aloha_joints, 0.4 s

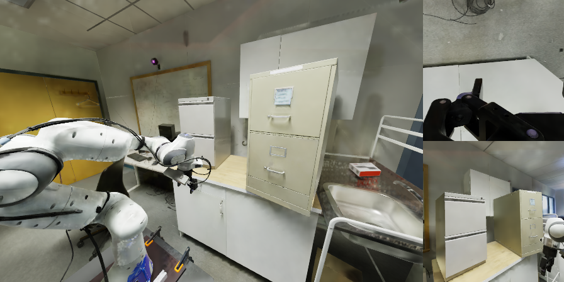R joints -1 -46 -13 -161 4 119 -16, 317 -27 135, 10 22 -97, -7 97 21, 90. Camera -164 -543 595, 81 54 -24, 55 -84 -3
[-0.020, -0.800, -0.220, -2.813, 0.071, 2.074, -0.285, 1.00]

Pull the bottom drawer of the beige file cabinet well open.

[-0.018, -0.735, -0.255, -2.748, 0.055, 2.131, -0.417, 1.00]
